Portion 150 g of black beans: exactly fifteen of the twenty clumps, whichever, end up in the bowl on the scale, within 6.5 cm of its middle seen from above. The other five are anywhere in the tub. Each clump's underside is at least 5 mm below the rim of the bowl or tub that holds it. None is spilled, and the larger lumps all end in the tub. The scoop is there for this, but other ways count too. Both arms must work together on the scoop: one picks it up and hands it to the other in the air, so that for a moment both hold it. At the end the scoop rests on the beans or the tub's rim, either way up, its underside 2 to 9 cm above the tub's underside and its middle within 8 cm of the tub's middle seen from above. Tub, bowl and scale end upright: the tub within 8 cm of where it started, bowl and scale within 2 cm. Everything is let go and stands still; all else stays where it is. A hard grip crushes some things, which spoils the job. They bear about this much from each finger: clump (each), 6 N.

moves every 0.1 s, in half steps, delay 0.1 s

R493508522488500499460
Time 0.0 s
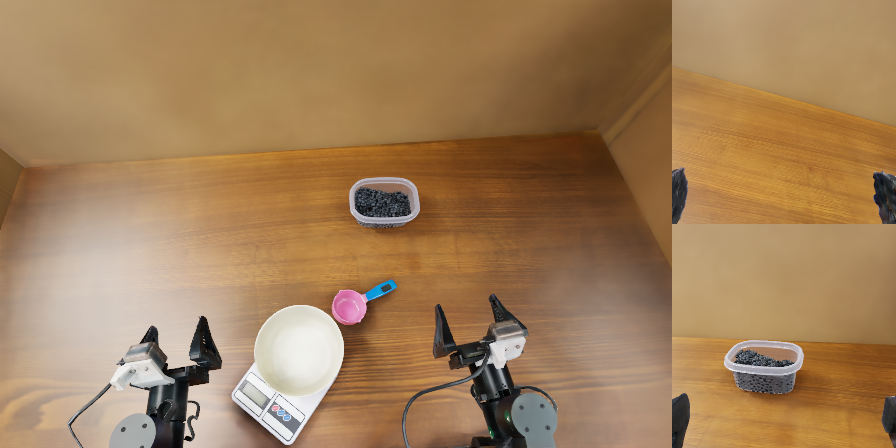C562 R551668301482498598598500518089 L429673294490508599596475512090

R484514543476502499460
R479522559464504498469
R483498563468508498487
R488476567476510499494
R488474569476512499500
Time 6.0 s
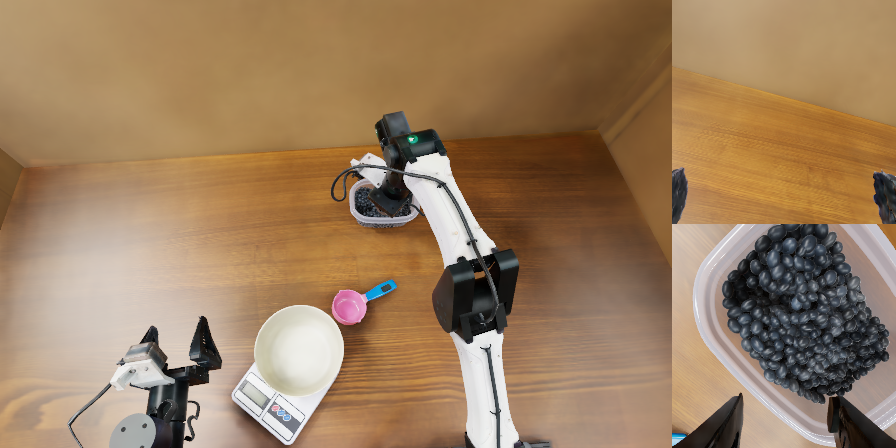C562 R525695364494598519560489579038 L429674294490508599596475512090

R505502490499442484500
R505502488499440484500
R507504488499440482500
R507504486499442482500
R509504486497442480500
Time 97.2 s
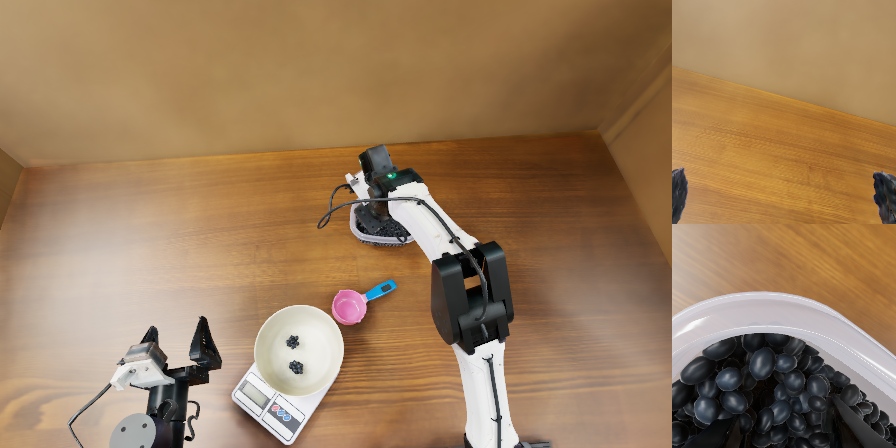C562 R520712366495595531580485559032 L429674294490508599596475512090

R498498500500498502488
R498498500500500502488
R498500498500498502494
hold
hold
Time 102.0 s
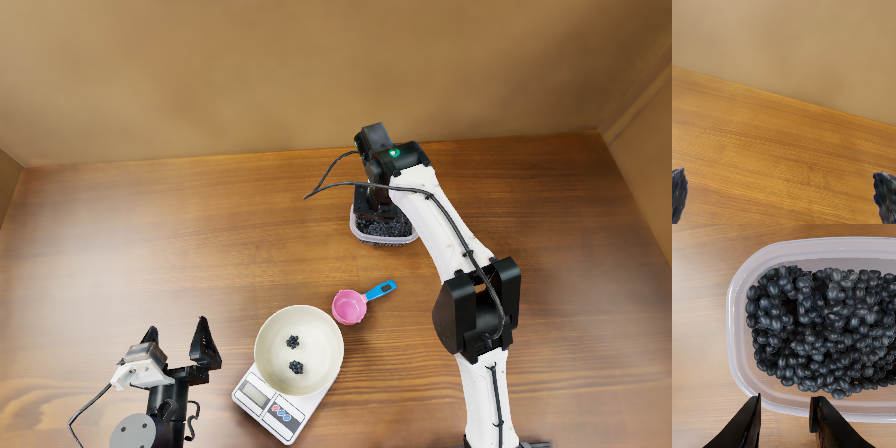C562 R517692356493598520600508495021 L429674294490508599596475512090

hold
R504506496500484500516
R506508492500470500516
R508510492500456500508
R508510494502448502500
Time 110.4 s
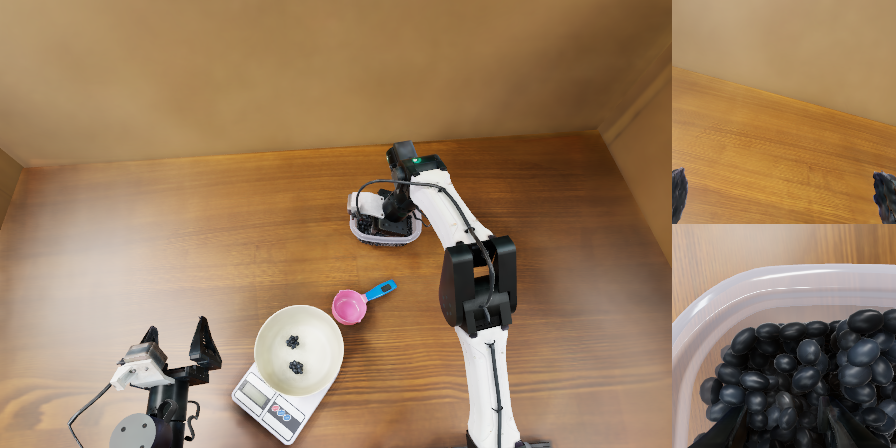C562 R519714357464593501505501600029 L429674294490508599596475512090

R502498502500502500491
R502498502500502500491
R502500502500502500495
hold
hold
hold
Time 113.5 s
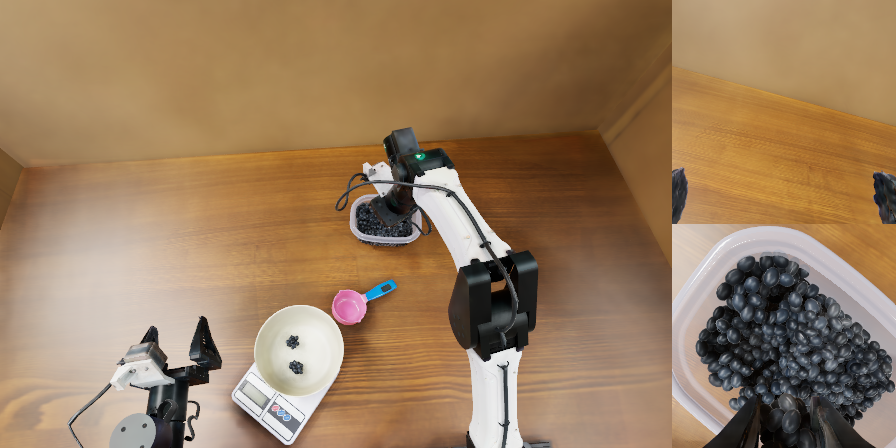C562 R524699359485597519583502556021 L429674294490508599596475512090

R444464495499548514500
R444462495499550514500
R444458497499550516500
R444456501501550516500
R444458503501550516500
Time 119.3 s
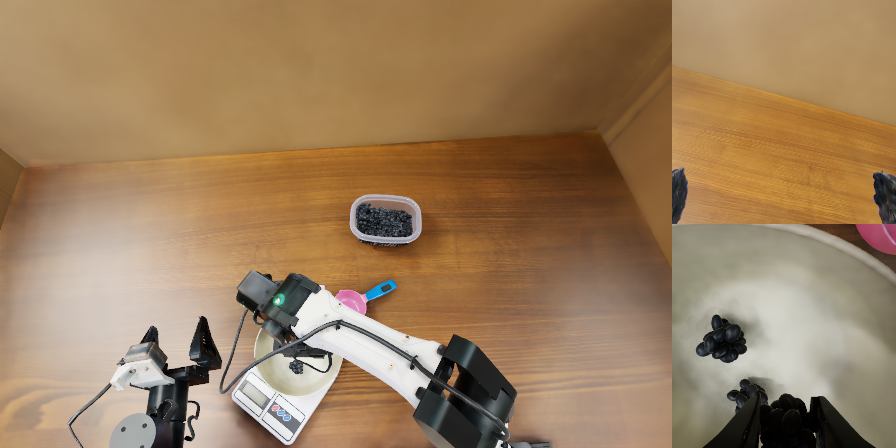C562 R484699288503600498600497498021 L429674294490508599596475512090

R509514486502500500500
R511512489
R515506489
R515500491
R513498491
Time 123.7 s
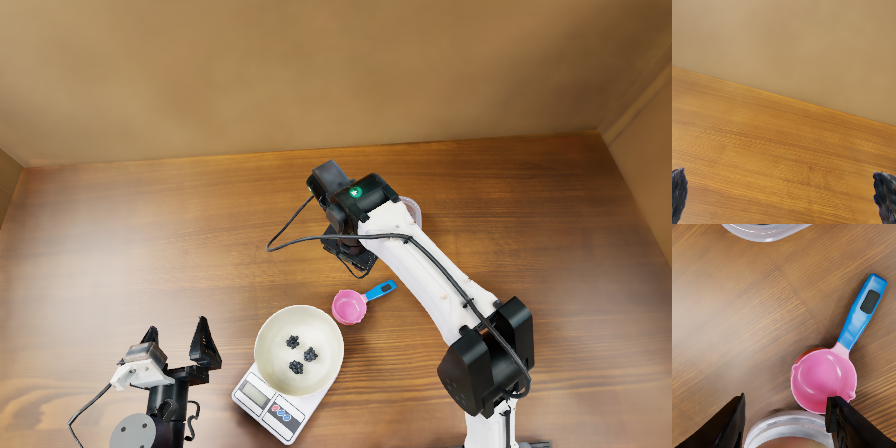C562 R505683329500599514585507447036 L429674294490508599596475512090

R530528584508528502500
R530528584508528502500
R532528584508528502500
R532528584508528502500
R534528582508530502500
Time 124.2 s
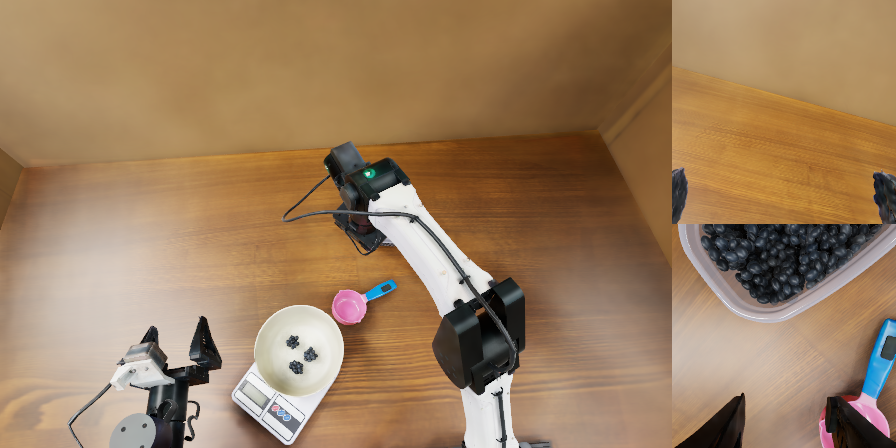C562 R510687343501598519574512434036 L429674294490508599596475512090

R536530578508530500500
R532538570506528500500
R529542562504524500500
R525542549502520500500
R520538543502514500500
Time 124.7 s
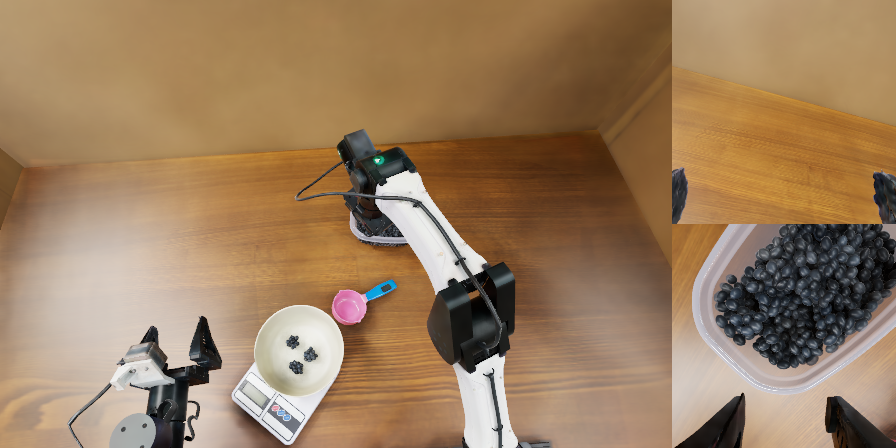C562 R515691353503597522563515424036 L429674294490508599596475512090

R514534541504508500500
R510530539504506500500
R510530533
R510532533
R512532533
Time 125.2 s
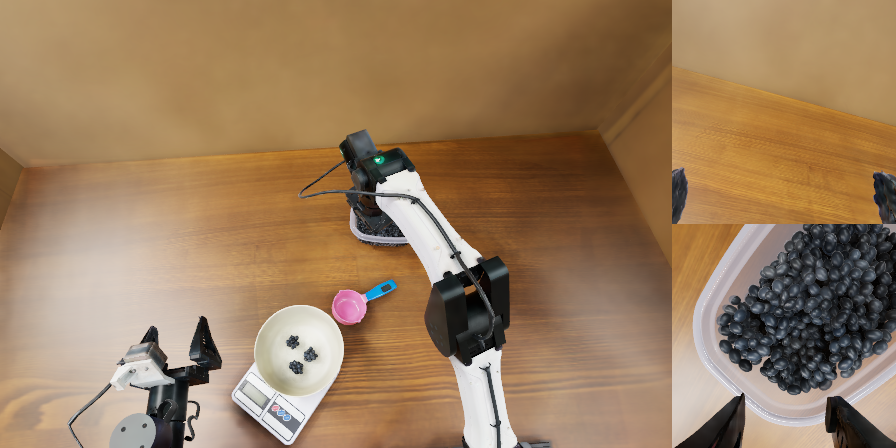C562 R516695357504597524561517422036 L429674294490508599596475512090

R512532533504504500500
R512526531
R513526521
R515528513
R515528513
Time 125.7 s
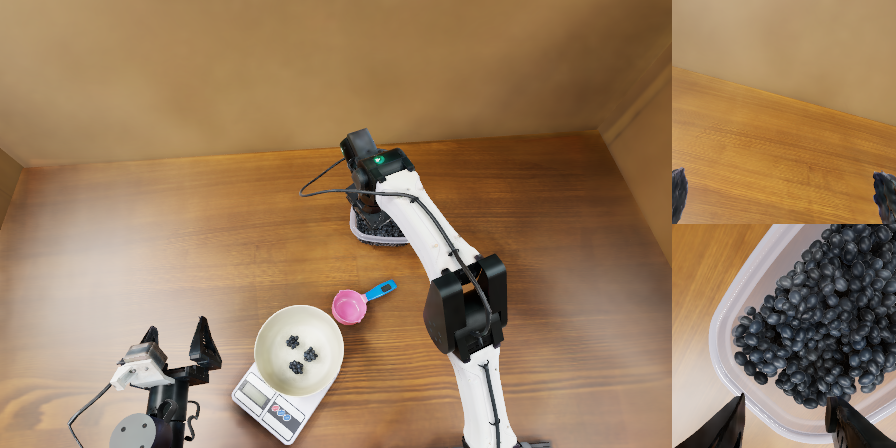C562 R515696360503596527560520422036 L429674294490508599596475512090

R515528513
R513524511
R506512508
R500500506
R498492506
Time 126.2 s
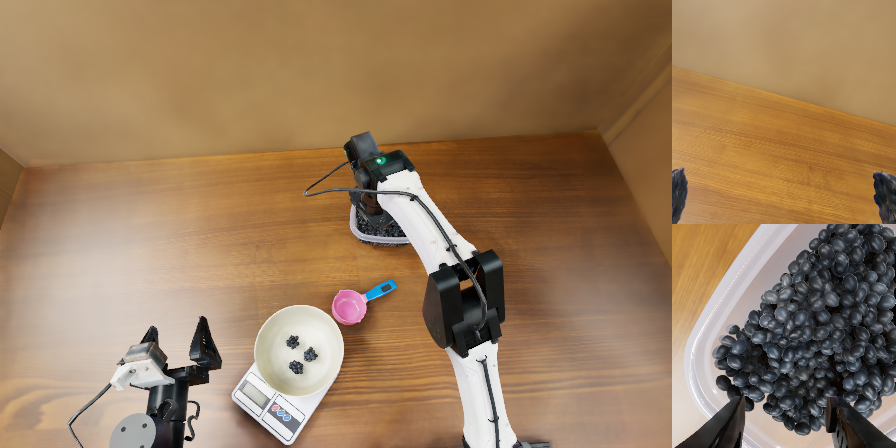C562 R518700361505597524559517421036 L429674294490508599596475512090

R498492506
R498494504
hold
hold
hold
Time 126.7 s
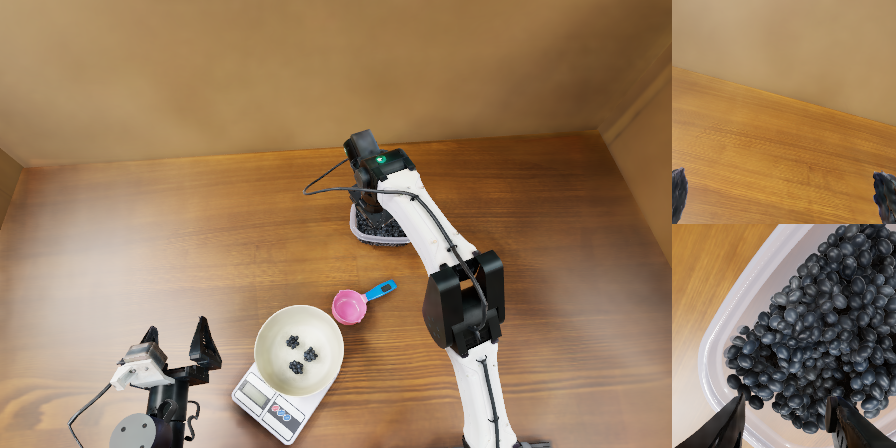C562 R517699362504597526559518421036 L429674294490508599596475512090

R508516494496500498495
R516530493492500498495
R514540497492500498500
R512550499494500498500
R506552498
R506552494492498498500
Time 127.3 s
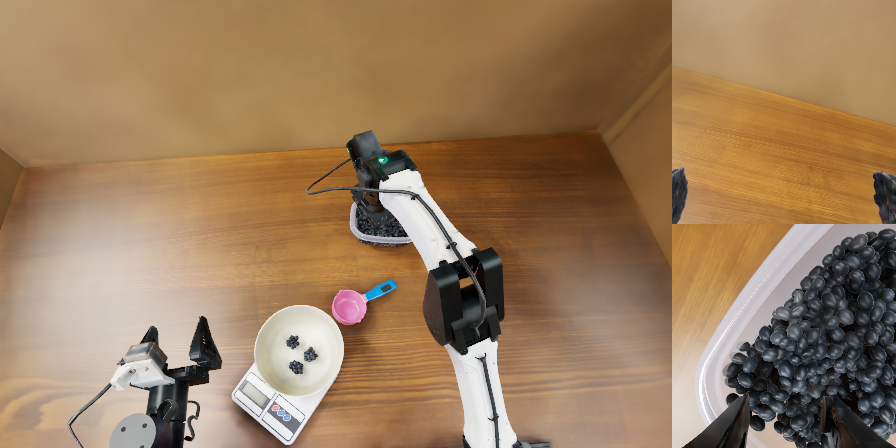C562 R518702364504596526558519421032 L429674294490508599596475512090

R506550492492498498500
R508548492492498498500
R507538488492500500500
R507536488492500500500
R507536490494500500500
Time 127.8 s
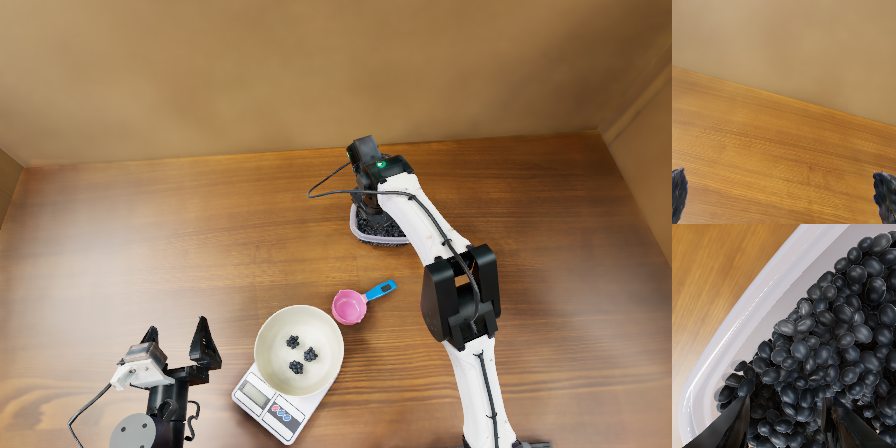C562 R519707366504596527559519421032 L429674294490508599596475512090

R505536488494500500500
R507538486492500500500
R505538486492500498500
R505536488492500500500
R503532488492498500500
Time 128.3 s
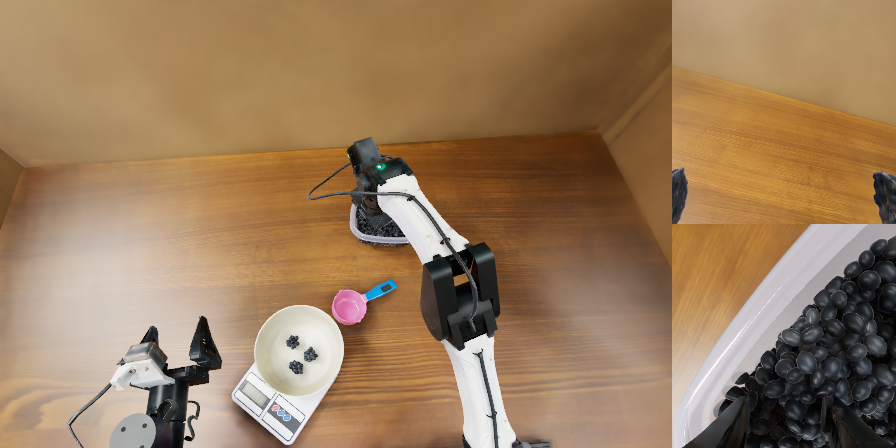C562 R518709367504596528558521422032 L429674294490508599596475512090

R503530486492498500500
R503530486492498500500
R503528486492500500500
R503528486492500500500
R503528486492500500500
R503526486492500500500
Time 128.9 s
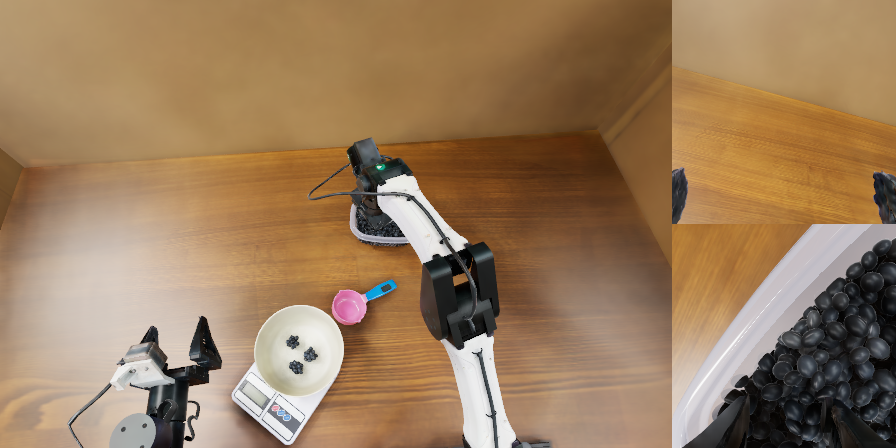C562 R519710367504596528559521422032 L429674294490508599596475512090

R503524486494500500500
R503520490
R500506496
hold
hold
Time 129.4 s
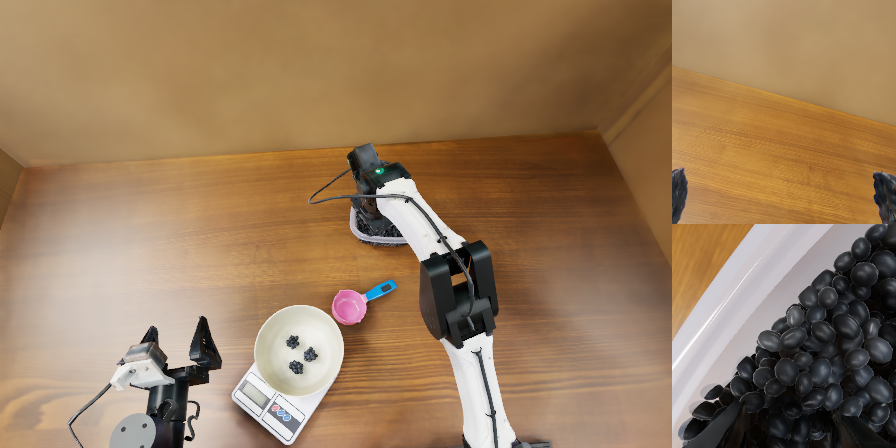C562 R519713365504597526559518421032 L429674294490508599596475512090

hold
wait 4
R500496500500500500488
R500496498500500500488
R500496500500500500494
R500494502
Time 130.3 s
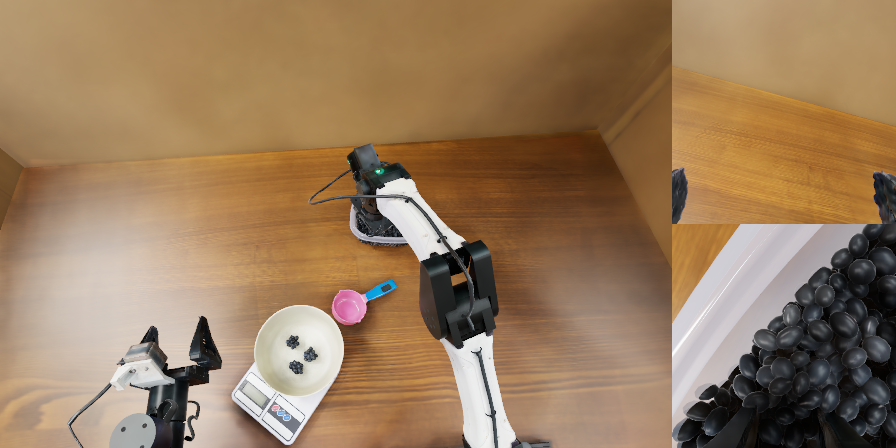C562 R519714365504597525559518421021 L429674294490508599596475512090

R500494502
R500494502
R500486504
R498478506504500502500
R497466510508500502500
R495454510510500503500
R493438518516500505500
R491422524520500507500
R491406520520500507500
R491390516518500507500
R492394508514488503500
R490400503512474501500
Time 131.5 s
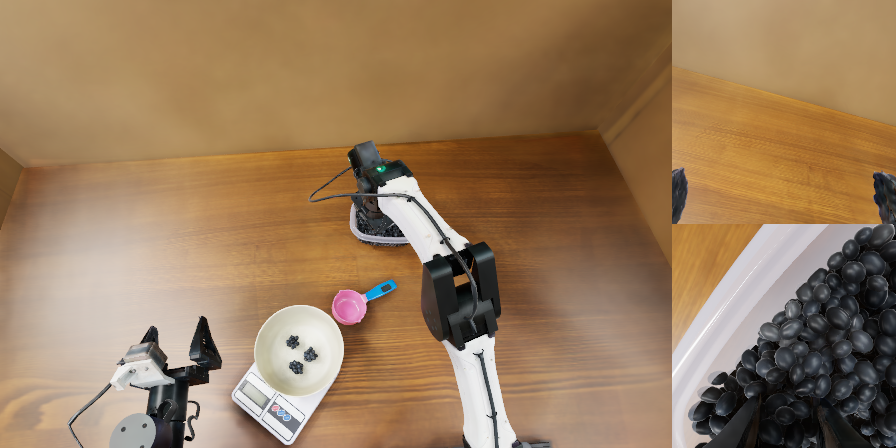C562 R519710365504597525559518421021 L429674294490508599596475512090

R488410501512462501500
R484416503512454499500
R484418503512450499500
R484422499512448499500
R484424501514446499500
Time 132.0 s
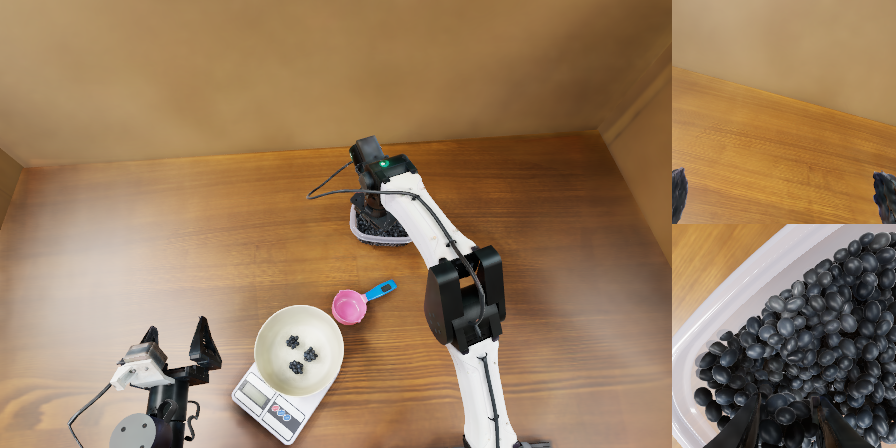C562 R519705362501597522575514436021 L429674294490508599596475512090

R484422499512446499500
R486430493510446497500
R486438493508446496500
R486436495510446499500
R484430495512444499500
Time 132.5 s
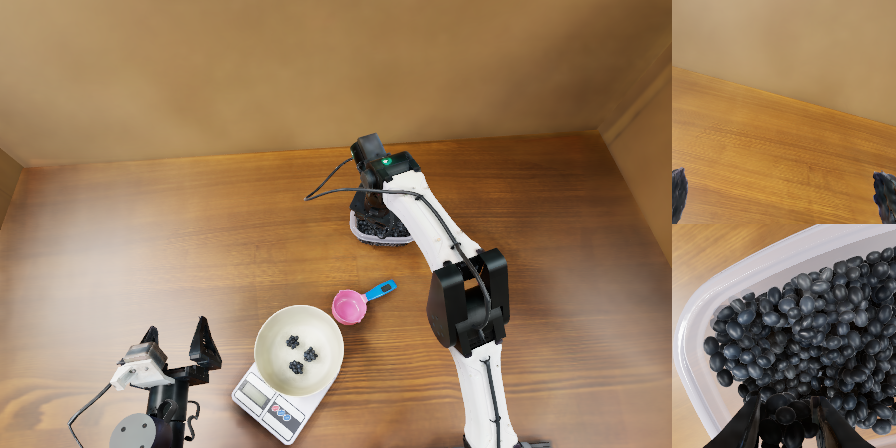C562 R517702359498598520592510462021 L429674294490508599596475512090

R486428497512452501500
R488432495510458501500
R490436495510464501500
R488436499510468501500
R488434505514478503500
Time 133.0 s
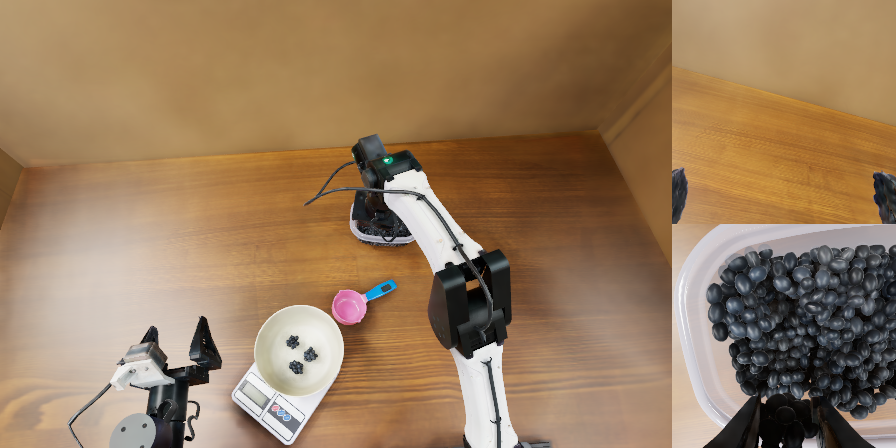C562 R518701355497599514599505486021 L429674294490508599596475512090

R485434513516486507500
R485438515516492507500
R485438515516494507500
R487438517518496507500
R487438515516496507500
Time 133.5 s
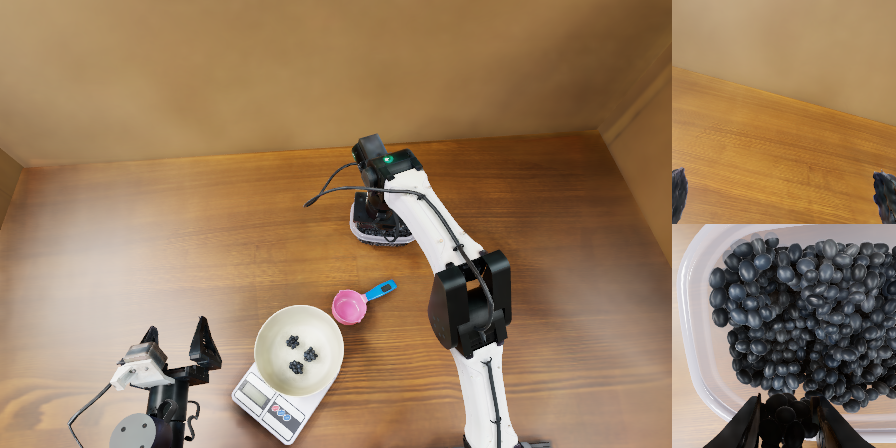C562 R518700354497599513600504493021 L429674294490508599596475512090

R487446511514496507500
R490462507510498505500
R496484502
hold
R500508500
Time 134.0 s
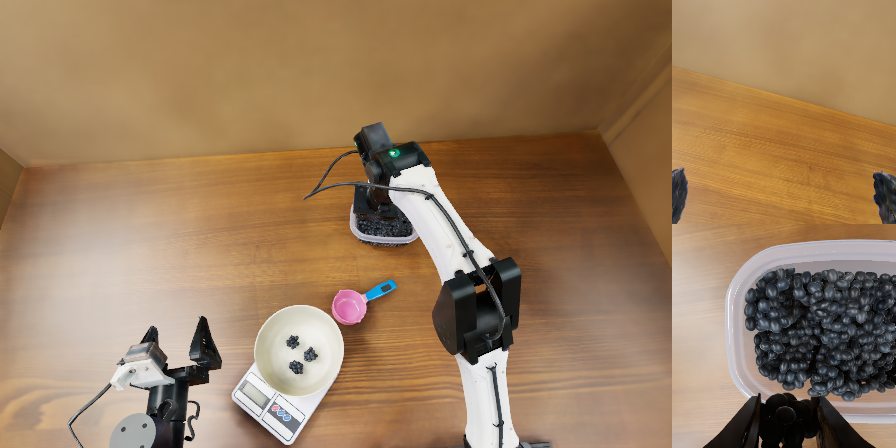C562 R517692356494598521600508494021 L429674294490508599596475512090

R500508500
R500508500
R500508500
R500508500
R500510500
R500510500
R500510498
R500510498
R500510498
R500510498
R502510498
R502510498
R500510498
R500508498
R500506498
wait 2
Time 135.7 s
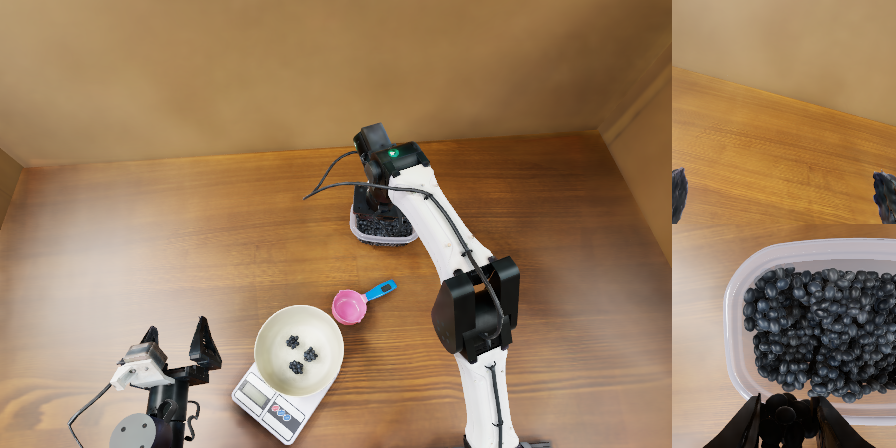C562 R517693356494598520600508494021 L429674294490508599596475512090

hold
R489488485
R476478471500498500500
R464468456
R457456444500496502500
R457440440
R461428444504500504500
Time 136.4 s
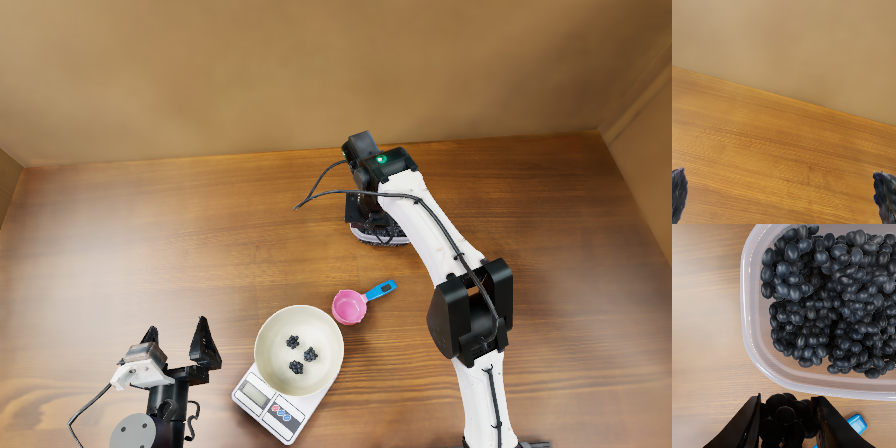C562 R512693350494599515600506496021 L429674294490508599596475512090

R463428444
R461434444504500502500
R461436444
R463436444504500502500
R465436442504502502500
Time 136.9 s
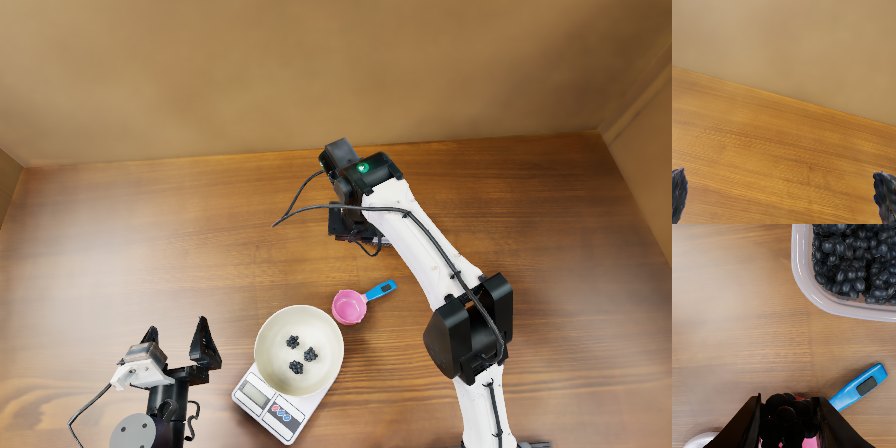C562 R504686339494599512600506498021 L429674294490508599596475512090

R467436444504502502500
R463436446506502504500
R463434446508502504500
R461432446510502505500
R461434444510502505500
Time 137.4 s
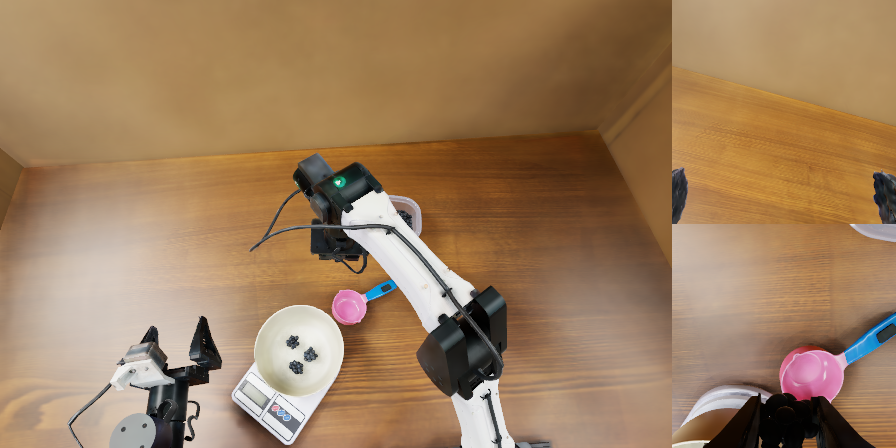C562 R497682327497600506600503500021 L429674294490508599596475512090

R461440444510502505500
R463444444508502504500
R465450444508502504500
R465454444508502506500
R465456444508502506500
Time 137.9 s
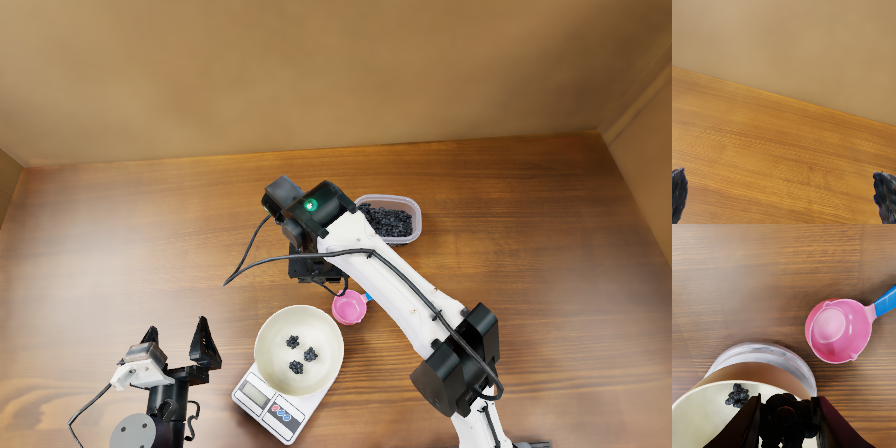C562 R489679315498600503600502502021 L429674294490508599596475512090

R467462438506502504500
R469470434502502502500
R470474432
R474478433500504500500
R478480431498504500500
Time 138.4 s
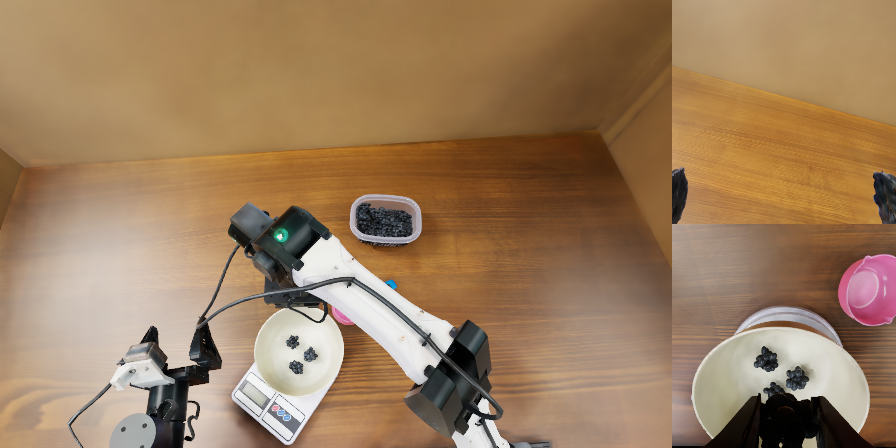C562 R480677303498600503600502504021 L429674294490508599596475512090

R486496433496504498500
R489510437496504496500
R495528450
R496536462500504498500
R495540474
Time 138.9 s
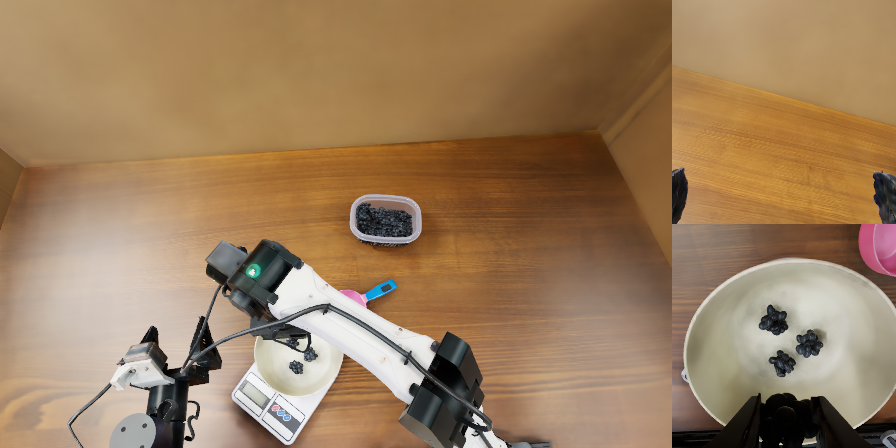C562 R477683292504600498600496504021 L429674294490508599596475512090

R495538478
R495536480502502502500
R497528480
R495520484
R495518486
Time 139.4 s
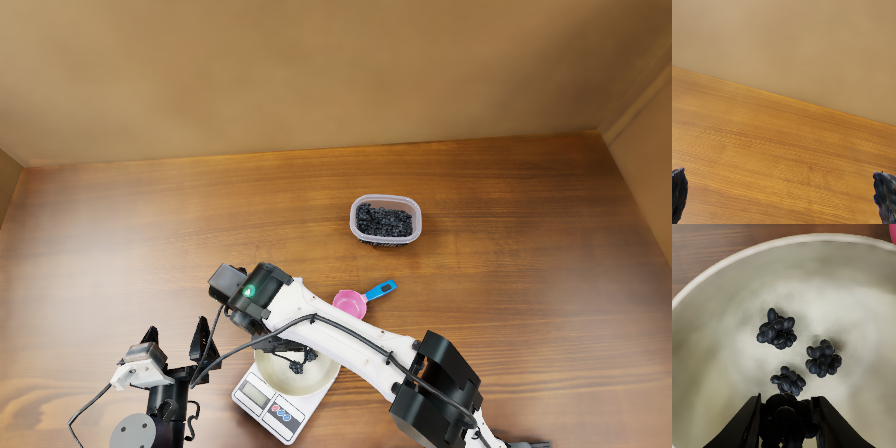C562 R476694289505600497600495504021 L429674294490508599596475512090

R493514488
R493510490
R492510492504500504500
R492514492
R495516490
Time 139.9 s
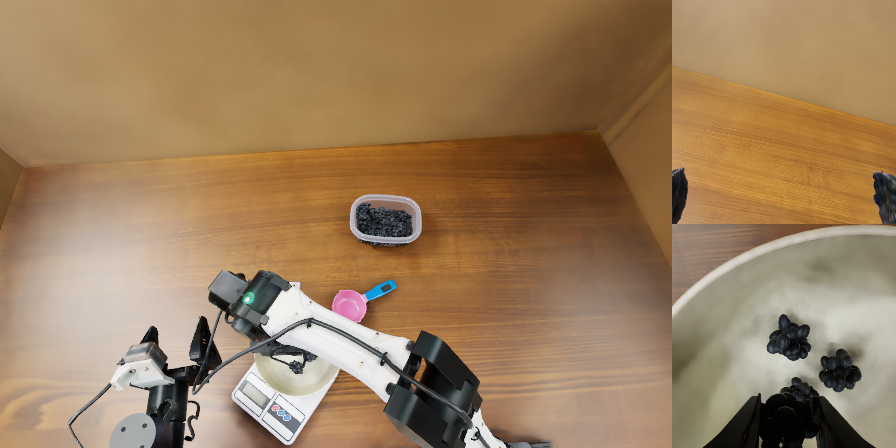C562 R474698289503600498600497503021 L429674294490508599596475512090

R493514490
R497514490
R499512490
R501512490
R500510492
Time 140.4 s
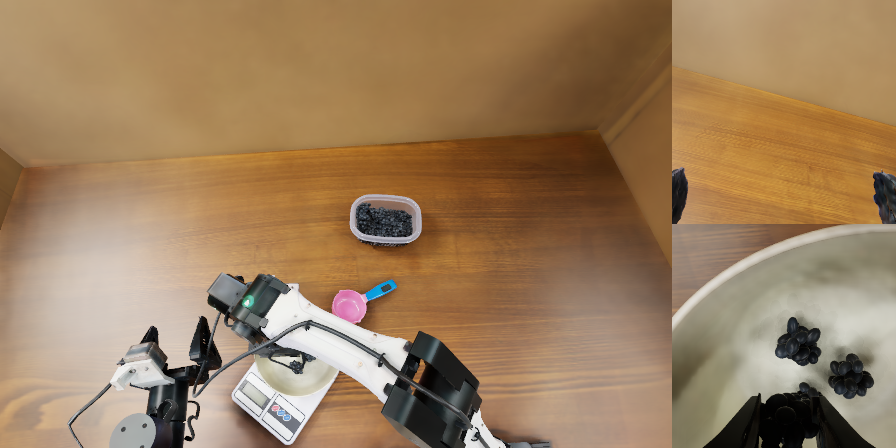C562 R473699289502600499600498503021 L429674294490508599596475512090

R501510490
R501510490
R502508492
R500504498
R502500500
hold
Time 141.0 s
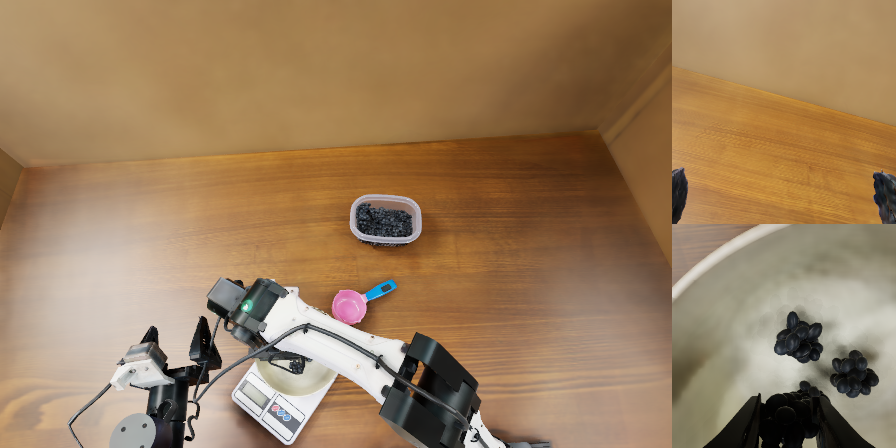C562 R473701287503600499600497503021 L429674294490508599596475512090

hold
R494494506504500504516
R487490509506500508516
R487468511506500508508
R489446511506500506500
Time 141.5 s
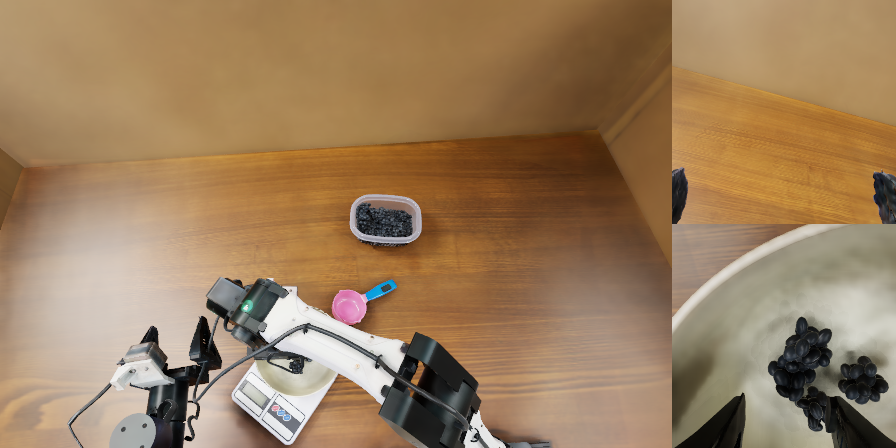C562 R472701288501600500600499503036 L429674294490508599596475512090

R489424515506500508500
R487410519507500510500
R497410522506500508500
R505410524504500506500
R520420537504500504500
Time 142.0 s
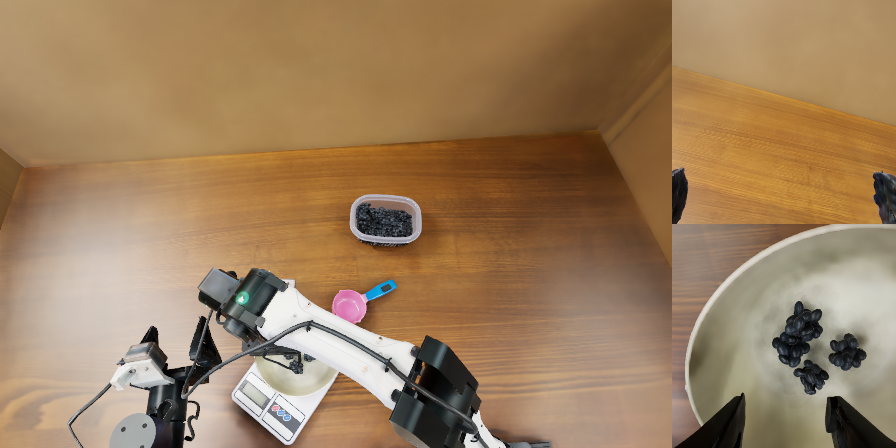C562 R472691288501600499600499503036 L429674294490508599596475512090

R534434548504500502500
R549456559504500500500
R553468565504500500500
R551474567506498500500
R550474569508496500500
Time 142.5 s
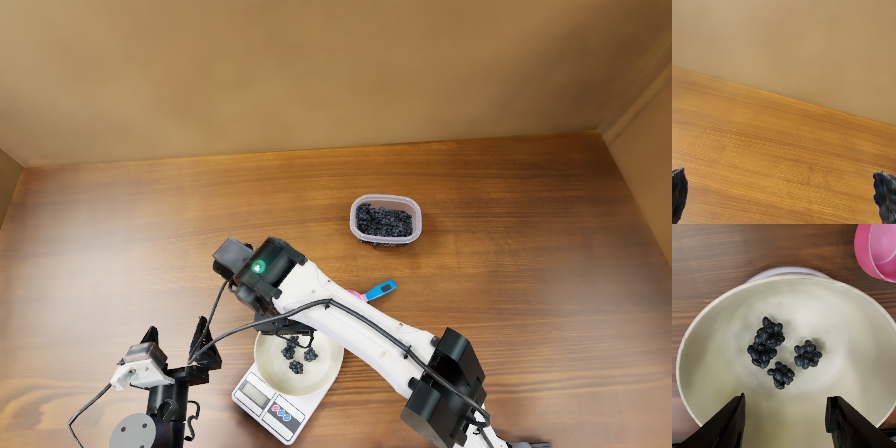C562 R479684295503600498600497500036 L429674294490508599596475512090

R550474571510496503500
R550474571510494503500
R550474571510496501500
R550474571510494501500
R548476571510494501500
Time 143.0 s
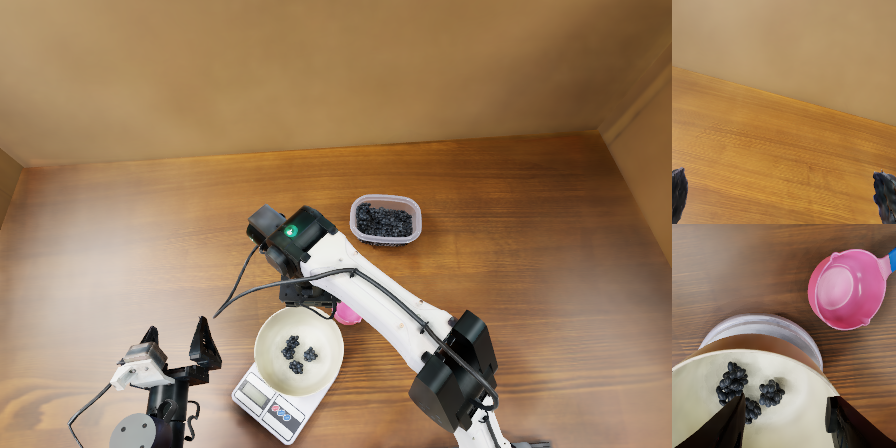C562 R489684307504600499600496498036 L429674294490508599596475512090

R550484571508496500500
R552492571508496498500
R552496571506496498500
R550498571508496496500
R550498571508496498500
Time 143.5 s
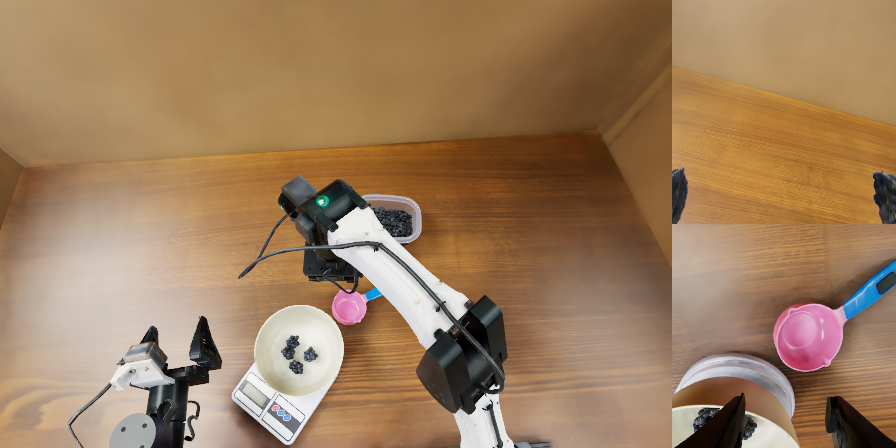C562 R498684318505600500600496496036 L429674294490508599596475512090

R550500571508494498500
R548500575510496499500
R548502577510496499500
R548504575510496499500
R548504575510496499500
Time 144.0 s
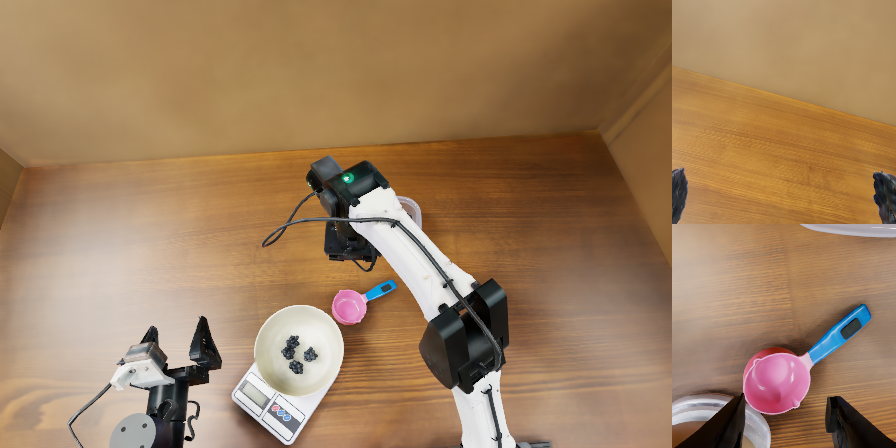C562 R507687330506600501600494495036 L429674294490508599596475512090

R550502577510496499500
R550502577510496499500
R550502577512496499500
R552504573510496499500
R554504569508496496500
